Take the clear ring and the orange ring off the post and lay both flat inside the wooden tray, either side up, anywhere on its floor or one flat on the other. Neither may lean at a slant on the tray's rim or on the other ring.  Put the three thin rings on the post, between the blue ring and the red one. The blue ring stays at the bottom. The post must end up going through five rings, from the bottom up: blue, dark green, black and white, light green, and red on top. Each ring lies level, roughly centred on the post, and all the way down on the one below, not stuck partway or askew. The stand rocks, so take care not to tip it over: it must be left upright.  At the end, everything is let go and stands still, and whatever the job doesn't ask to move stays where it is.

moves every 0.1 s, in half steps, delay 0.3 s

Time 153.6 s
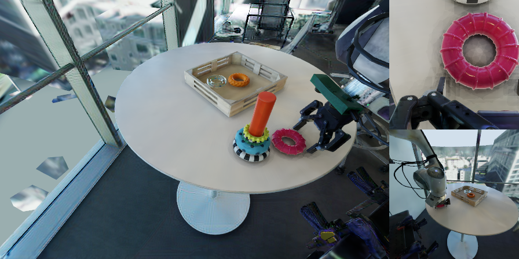C545 R573612342454589496494501600088e616458283

R484508501504508497500
R482508503504506497500
R487508504504506497500
R491508508504506497500
R493508509504506497500
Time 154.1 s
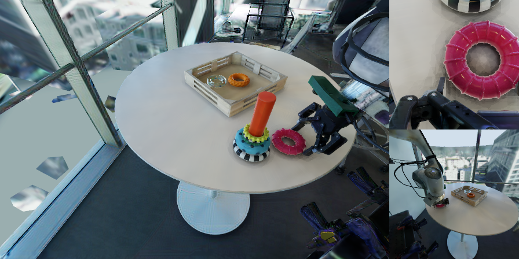C545 R570612340454589498498501600088e615458282

R495508509502506498500
R495508509502506498500
R495508509504506497500
R495508509
R495508507
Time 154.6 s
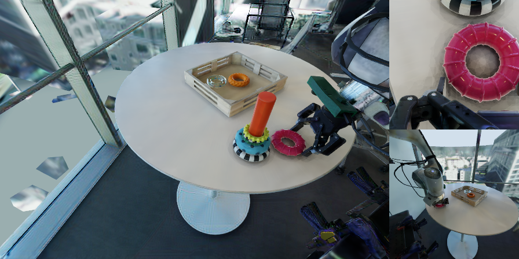C545 R570612340454589498499501600088e615458282

R497508507
R501508506
R503506504
R503504504
hold
